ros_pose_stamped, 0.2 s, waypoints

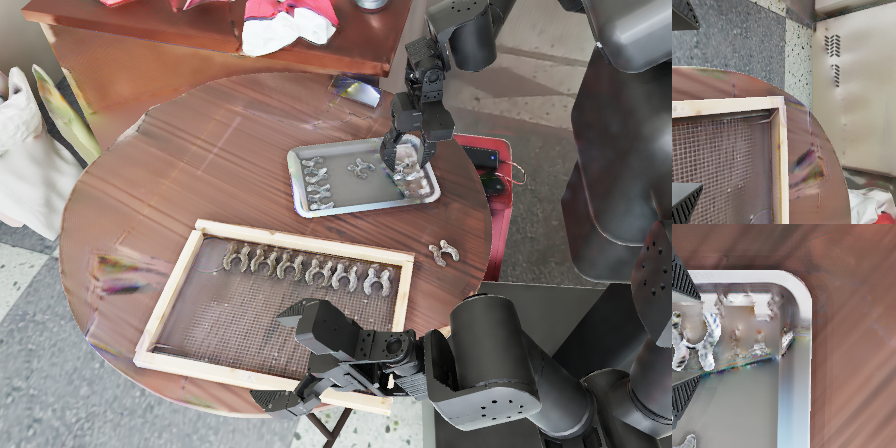R 264 -282 30, -1 0 -100, 96 27 -1, 57. L 480 222 133, 80 -14 -59, -17 -99 2, 108. Camera 347 520 846, 5 -61 -79, -100 -8 0
right_pose: {position: {x: 0.2640, y: -0.2822, z: 0.0295}, orientation: {x: -0.602, y: -0.798, z: 0.003, w: 0.001}}
right_gripper: {position: 0.0568}
left_pose: {position: {x: 0.4797, y: 0.2220, z: 0.1326}, orientation: {x: 0.888, y: -0.070, z: 0.453, w: 0.045}}
left_gripper: {position: 0.1078}

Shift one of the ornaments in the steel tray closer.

right_pose: {position: {x: 0.2719, y: -0.2812, z: 0.0377}, orientation: {x: -0.542, y: -0.840, z: 0.000, w: -0.002}}
right_gripper: {position: 0.0558}
